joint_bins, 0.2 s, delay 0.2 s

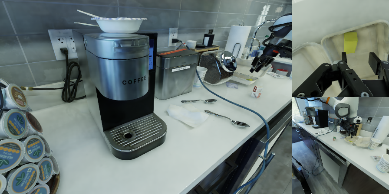R joints -35 42 1 -76 13 133 -27, 684 -424 91, 31 -1 -95, 25 97 7, 44. Camera 347 617 367, 73 -48 -49, -55 -84 1

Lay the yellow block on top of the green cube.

128 128 128 128 128 128 128 126
